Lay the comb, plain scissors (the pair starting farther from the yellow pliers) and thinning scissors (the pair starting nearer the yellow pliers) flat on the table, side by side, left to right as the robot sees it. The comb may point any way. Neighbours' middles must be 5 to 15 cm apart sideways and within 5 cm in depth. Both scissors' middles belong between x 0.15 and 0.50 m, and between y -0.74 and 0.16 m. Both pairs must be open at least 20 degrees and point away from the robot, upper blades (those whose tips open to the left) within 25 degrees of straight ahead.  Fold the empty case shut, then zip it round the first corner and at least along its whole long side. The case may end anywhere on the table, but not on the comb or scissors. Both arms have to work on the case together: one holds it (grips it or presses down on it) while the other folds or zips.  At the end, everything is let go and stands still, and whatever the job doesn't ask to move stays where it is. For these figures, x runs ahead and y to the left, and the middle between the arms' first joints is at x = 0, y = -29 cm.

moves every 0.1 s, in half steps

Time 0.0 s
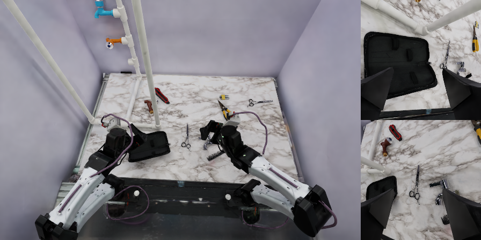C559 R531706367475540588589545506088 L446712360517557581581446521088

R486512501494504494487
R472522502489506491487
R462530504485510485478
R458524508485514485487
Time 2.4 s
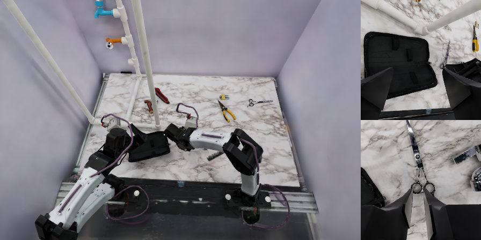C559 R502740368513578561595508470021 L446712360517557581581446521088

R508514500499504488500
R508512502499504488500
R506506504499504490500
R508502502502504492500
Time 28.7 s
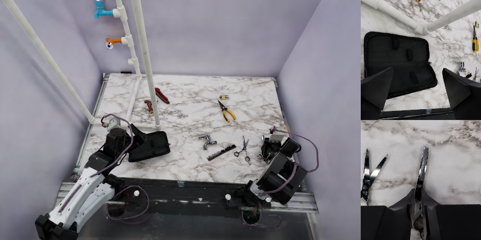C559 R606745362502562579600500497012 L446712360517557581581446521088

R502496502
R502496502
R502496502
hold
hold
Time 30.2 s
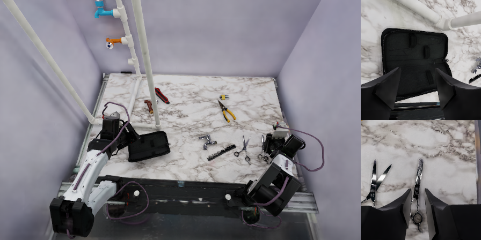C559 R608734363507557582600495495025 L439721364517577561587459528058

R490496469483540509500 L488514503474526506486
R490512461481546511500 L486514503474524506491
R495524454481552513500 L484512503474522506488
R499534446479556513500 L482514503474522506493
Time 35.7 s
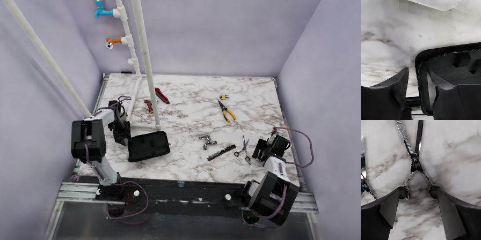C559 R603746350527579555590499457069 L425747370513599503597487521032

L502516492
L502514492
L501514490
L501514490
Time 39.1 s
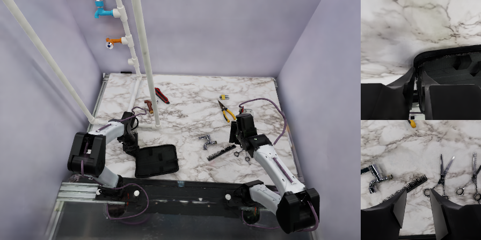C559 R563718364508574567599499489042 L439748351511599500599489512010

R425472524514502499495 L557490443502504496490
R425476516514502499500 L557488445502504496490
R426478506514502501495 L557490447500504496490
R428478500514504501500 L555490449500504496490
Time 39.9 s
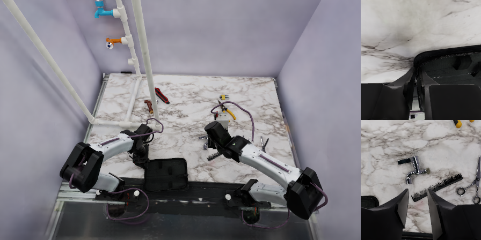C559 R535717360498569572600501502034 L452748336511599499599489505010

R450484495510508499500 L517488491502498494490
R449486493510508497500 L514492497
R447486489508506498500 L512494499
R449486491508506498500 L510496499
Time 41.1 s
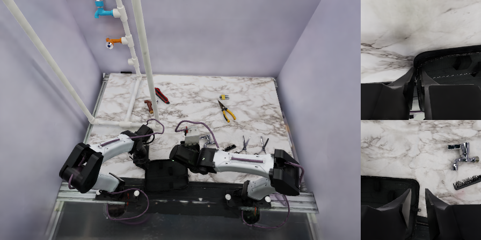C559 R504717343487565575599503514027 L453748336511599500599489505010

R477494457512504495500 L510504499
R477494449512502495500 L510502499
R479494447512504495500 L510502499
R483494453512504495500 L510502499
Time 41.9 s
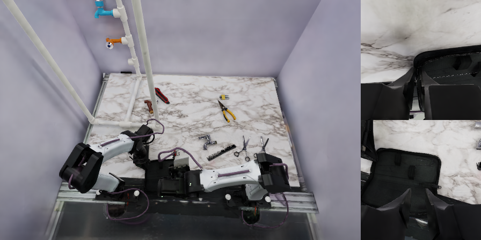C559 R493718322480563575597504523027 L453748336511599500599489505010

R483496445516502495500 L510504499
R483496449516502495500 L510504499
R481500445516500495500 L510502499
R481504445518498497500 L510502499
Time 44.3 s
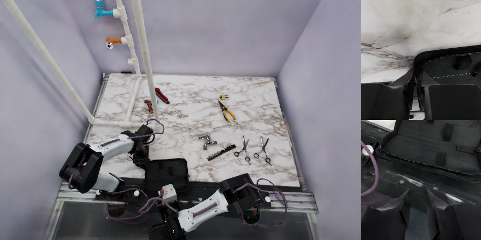C559 R480735293469556576594505535027 L453748336511599500599489505010

R509498516514500493500 L510502499
R509496512512500495500 L510502499
R506496508508500498500 L510502499
R504498504 L510502499
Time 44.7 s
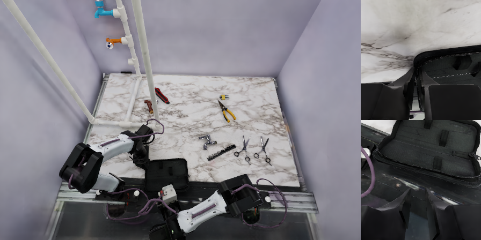C559 R481735295470553579594501535027 L453748336511599500599489505010

L510502499
L510502499
L510504499
L510502499
L510502499
R490514499 L510502499
R482528499498498500500 L512502499
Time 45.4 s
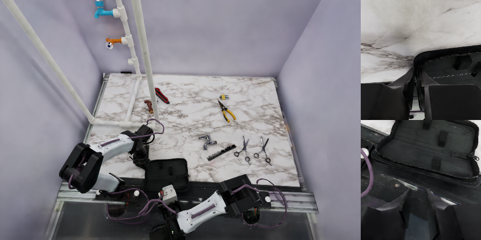C559 R481735295470552580594499535026 L453748336511599500599489505010

R479532511 L510504499
R477526523 L510502499
R482512537 L510502499
R485504553 L510502499
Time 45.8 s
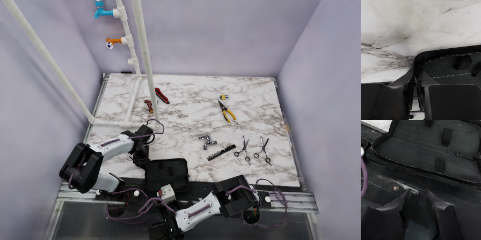C559 R480740298470552580593498536026 L453748336511599500599489505010

R485484553 L510504499
R483462545496498506500 L510504499
R480436539497502510500 L510504499
R482424539499508510500 L510502499
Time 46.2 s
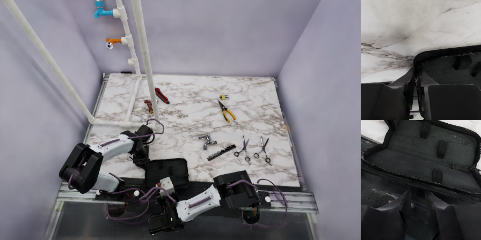C559 R479738305472552581594497534026 L453748336511599500599489506008

R485424549501514510500 L510504499
R485424557502518508500 L508504498500500496494
R490430567506522508500 L508504498502500496494
R494434574508524508500 L508504498502500496494
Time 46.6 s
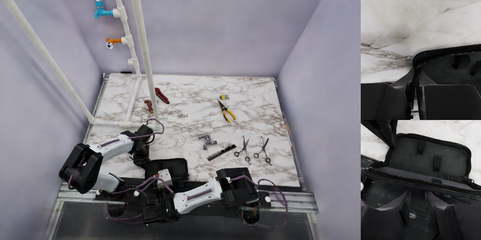C559 R477731312478551583596498527026 L453748336512599500599488506006

R494446576509524510500 L508504498
R496460574508522508500 L508504500
R496474570508520506500 L508504498
R494482564508518506500 L508504498
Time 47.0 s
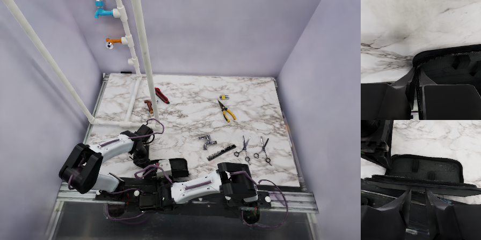C559 R476727322486548587599499516026 L453748336512599500599488506006

R495488546508514504500 L508504498
R496492528506508504500 L508504500
R495490516504504504500 L506500498500500496519
R495490512 L502496498500500496519
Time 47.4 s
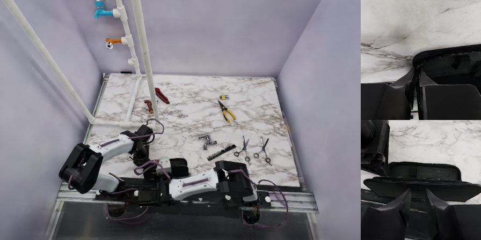C559 R476727325489546588599499513026 L453748336512599500599488506007

R495490510 L500478506502502498518
R495490510 L488460509
R495490510 L482442529507506510500
R494492508 L481424551513510509500
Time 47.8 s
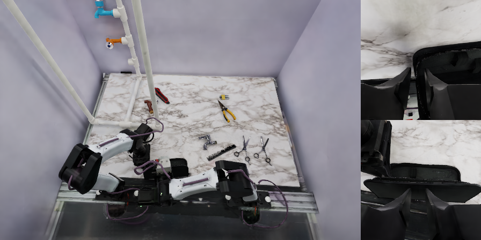C559 R477726326490545589599499512026 L453744337511599500599489506024

R493504514 L496424564517520511500
R493518520 L506434560517528513500
R493534524 L533454542513538513500
R497548524 L556470531511544513500
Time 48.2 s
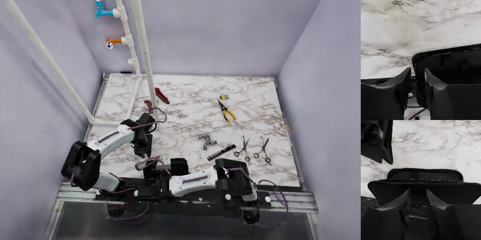C559 R475727329490544589599502510026 L454737347508599507600493498025

R501558518 L577478519511548511500
R499562512 L587478521511548509500
R500552504498496496500 L563478518508534508500
R500552502498496496500 L561480518506532506500
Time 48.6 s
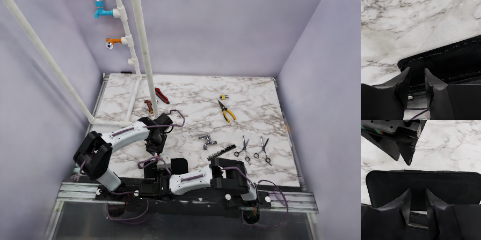C559 R475733332490544589599501510026 L467736349504600509596499473025

R502552500496496496500 L561480512502532506500
R504558498496496496500 L569480512498536506500
R506562498496496494500 L577482508496540504500
R506560496496496494500 L568482504494538504500
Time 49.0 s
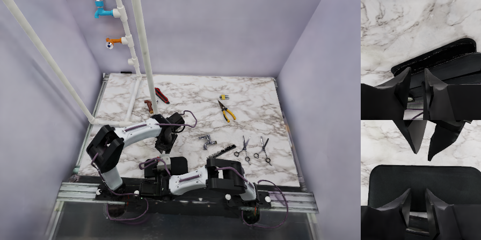C559 R475738333490543590599501510026 L478736351502600508591501458025

R506558494496496496500 L564482500492536504500
R508546492496496496500 L562482496490536505500
R509542489494496494500 L562482494490536505500
R509542487492496492500 L559482488490538505500
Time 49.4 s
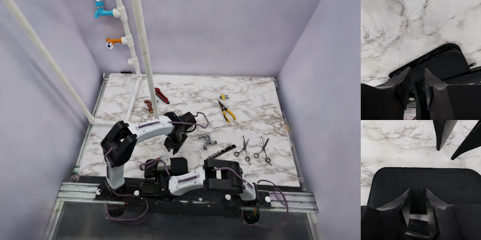C559 R474739334490541591599503510026 L487736353500600505583503445025

R511542487490496493500 L557482487490538503500
R511542485490496493500 L561482476490544503500
R511542485490496493500 L562482470490548503500
R511542485490496493500 L562484460492554500500
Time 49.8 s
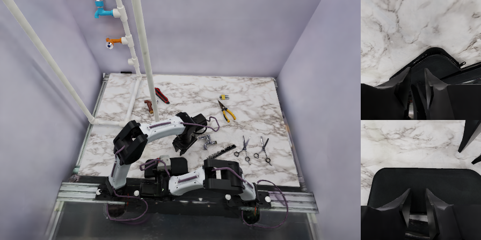C559 R474739334490540591599503510026 L497736351498600503571504430025

R511542485490496493500 L559486454492556500500
R511542485490496493500 L555486451492556500500
R511542485490496493500 L555486455494556498500
R511542485487496491500 L549488449494556498500
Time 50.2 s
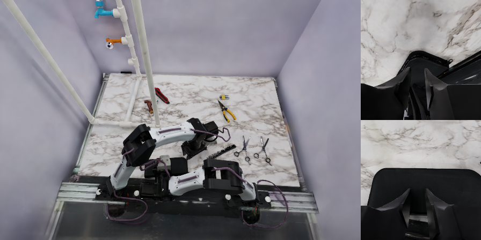C559 R474739334490540591599503510026 L505737345498600502551503414025

R511542485487496491500 L541490444496556498500
R511542485487496491500 L530492438496554498500
R511542483488496493500 L520494439496548498500
R511542483488496493500 L511496445496542498500
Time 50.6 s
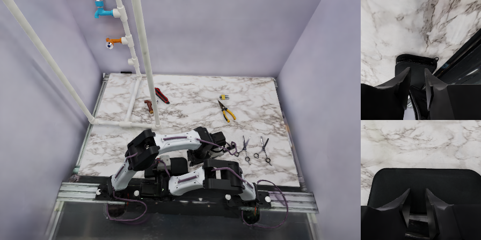C559 R474739335490540591599503510026 L509738338498600502531503405025

R511542485488496493500 L503500452494534500500
R511542485487496491500 L502498460496528498500
R511542485487496491500 L508490467496524494500
R511542483487494491500 L508490469498520492500
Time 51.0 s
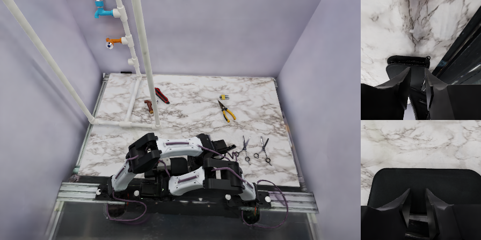C559 R474739335490540591599503510026 L508741332495600501518502402025

R511542485488496493500 L510486471498520492500
R511542485487496491500 L510482471497518490500
R511542483488496493500 L514478473497518490500
R511542485487496491500 L513476477497516490500
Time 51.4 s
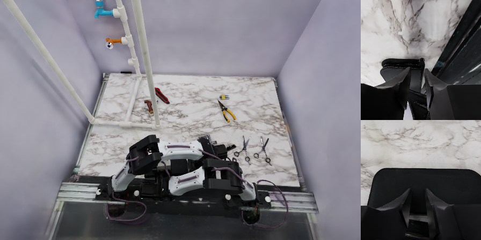C559 R474739335490540591599503510026 L508742329494600501511502401025

R511542485488496493500 L513472481497512490500
R511542485487496491500 L511472485497510490500
R511542485487496491500 L509472489497506490500
R511542485487496491500 L509472489497506490500
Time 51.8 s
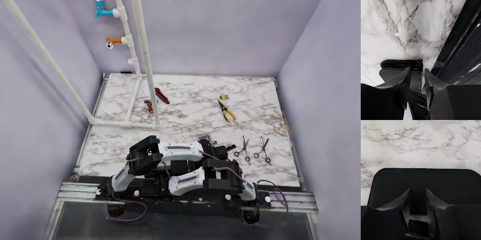C559 R474739335490540591599503510026 L508743328494600501509502400025

R511542485488496493500 L509472489497506490500
R511542483488496493500 L511470489497506490500
R511542485487496491500 L509472489497506490500
R511542485487496491500 L508476492498504492500
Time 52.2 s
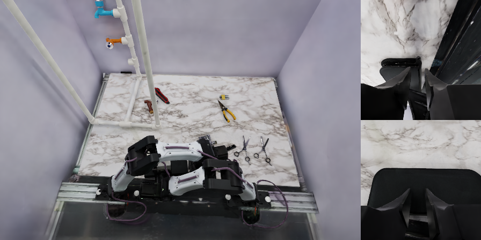C559 R474739335490540591599503510026 L509740327497600501507501400025

R511542485487496491500 L506486496
R511542485488496493500
R511542483488496493500 L498506500
R511542485487496491500 L498506500
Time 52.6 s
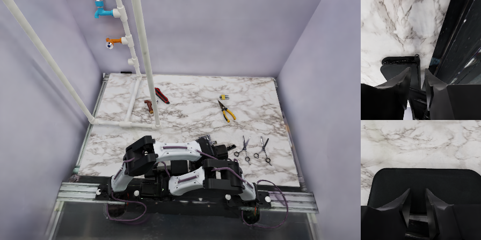C559 R474739335490540591599503510026 L509738327499600500506500400025

R511542485488496493500 L498506500
R511542485487496491500 L498506500
R511542485487496491500 L498506500
R511542485488496493500 L498504500
R511542485488496493500 L498504500
R511542483487494491500 L498504500
R511542483487494491500 L498504500
R511542485488496493500 L498504500
R511542485488496493500 L498504500
R511542485488496493500 L498504500
R511542485488496493500 L498504500
R511542485488496493500
R511542485488496493500
R511542485488496493500
R511542485488496493500
R511542485488496493500
R511542485488496493500 L500514502
R511542485487496491500 L500524504
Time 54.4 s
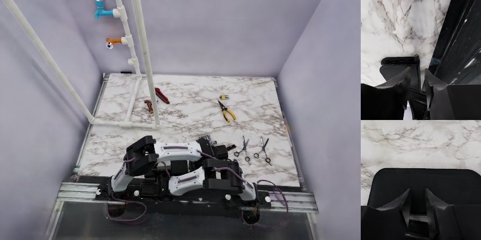C559 R474739335490540591599503510026 L509739327499600500506500400025

R511542485488496493500 L500532504
R511542485488496493500 L500534506
R511542485488496493500 L500532504
R511542485488496493500 L502530504
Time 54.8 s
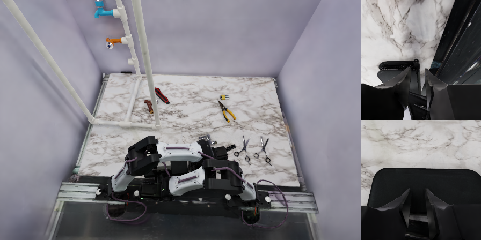C559 R474739335490540591599503510026 L509743327497600500506500400025

R511542485488496493500 L502528504
R511542485488496493500 L504530504
R511542485488496493500 L502532504
R511542483488496493500 L502528504
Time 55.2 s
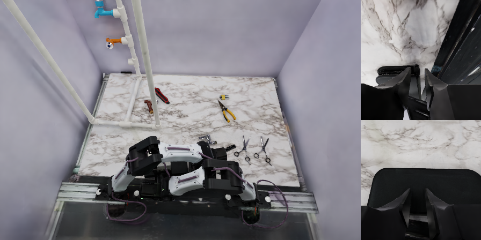C559 R474739335490540591599503510026 L509745327497600500506500400025

R511542485488496493500 L502520504
R511542485488496493500 L502512504
R511542485488496493500 L502510502
R511542485488496493500 L500510502
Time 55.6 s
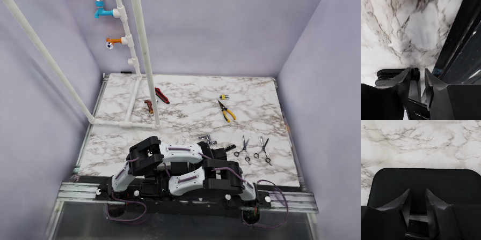C559 R474739335490540591599503510026 L509747327498600500506500400025

R511542485488496493500 L500508502
R511542483488496493500 L500504502
R511542485488496493500
R511542485488496493500
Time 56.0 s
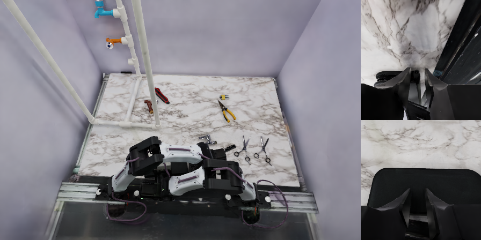C559 R474739335490540591599503510026 L509748327498600500506500400025

R511542483488496493500
R511542485488496493500
R511542485488496493500
R511542485488496493500
R511542485488496493500
R511542483488496493500
R511542485488496493500
R511542485488496493500
R511542485488496493500
R511542485488496493500
R511542483487496491500
R511542485488496493500
R511542485488496493500
R511542485488496493500
R511542485488496493500 L500498500500500498487
R511542483488496493500 L500498500500500498487
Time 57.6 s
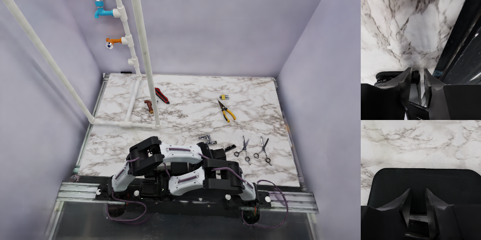C559 R474739335490540591599503510026 L509748327498600500506500400018

R511542483488496493500 L500496502500500498490
R511542485488496493500 L502496502
R511542483488496493500 L502496502
R511542485488496493500 L502496502
R511542485488496493500 L502496506502500498487
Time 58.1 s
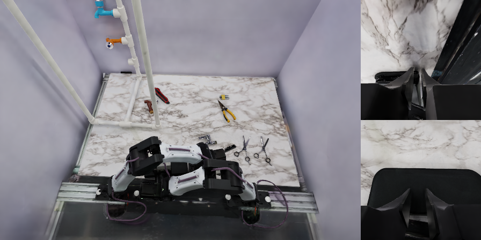C559 R474739335490540591599503510026 L509748326498600500506500400012

R511542485488496493500 L503496510502500498487
R511542483487496491500 L503496514502500500491
R511542485488496493500 L503496516500500500491
R511542485488496493500 L504496530500500500491
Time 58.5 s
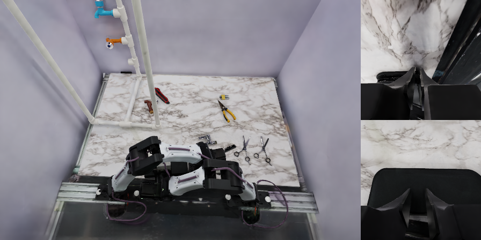C559 R474739335490540591599503510026 L509748327499600500506500400009

R511542483488496493500 L507496544
R511542483488496493500 L506496564500490500491
R511542483487494491500 L504498576502480502491
R511542483485494491500 L500502570500468504491
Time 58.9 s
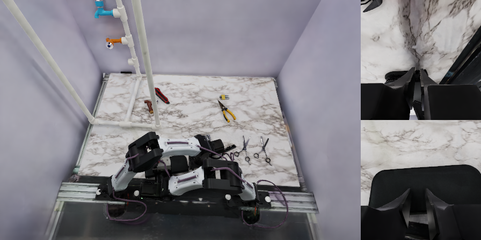C559 R474739335491538592600503509026 L510747336502600500512500401009

R511542479486494493500 L497506558500460506491
R509540479486494493500 L494506542498452506491
R509540479484494493500 L492506537498446506492
R509540477483494491500 L490506533498442506492
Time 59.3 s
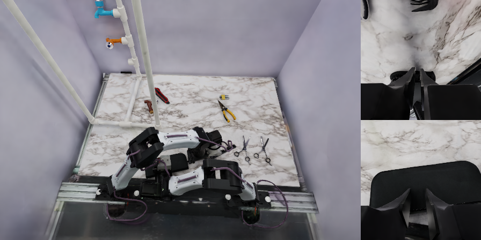C559 R474739336491537592600503509026 L510747343503600500532499405009

R509540477483494491500 L488506531498440506492
R509540477483494491500 L486506527498438506492
R509540477483494491500 L485506525498438506492
R509540477483494491500 L483506521496438506492
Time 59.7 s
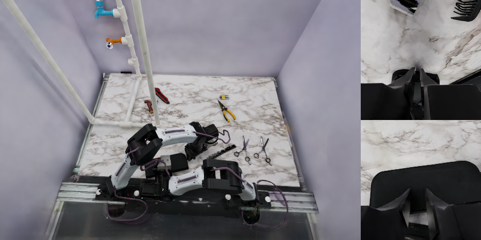C559 R474739336491537592600503509026 L508747347503600501556499417009

R509540477483494491500 L479506519496438508492
R509540477483494491500 L477506515496438508492
R509540477483494491500 L475506514496438508492
R509540477483494491500 L471506510496438508492
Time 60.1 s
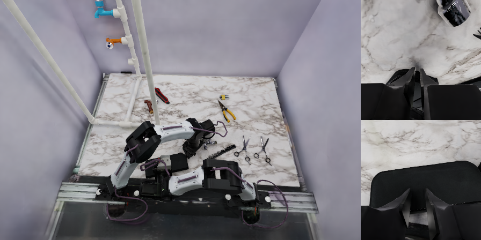C559 R474739336491537592600503509026 L507747351503600501577498436009

R509540477483494491500 L466504508496438508492
R509540477483494491500 L458502506496436508492
R509540477483494491500 L452500505494436508492
R509540477483494491500 L444500501495436510492
